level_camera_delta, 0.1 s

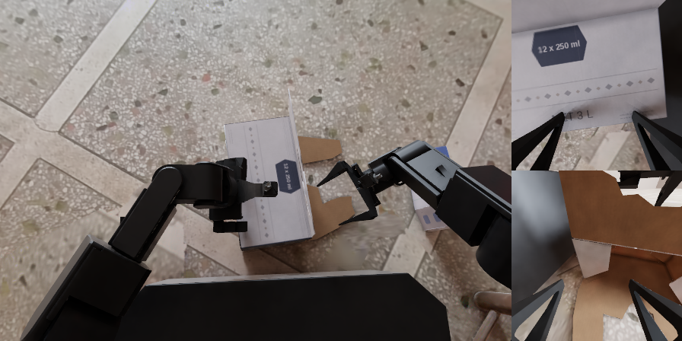R 202 820 126, -83 34 -43, -45 3 89, 96. L -2 779 127, 36 93 1, 1 1 -100, 99. Camera 950, 3 97 24, 100 -4 0

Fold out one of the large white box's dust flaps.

R498508493504496502501 L492506497499499502501
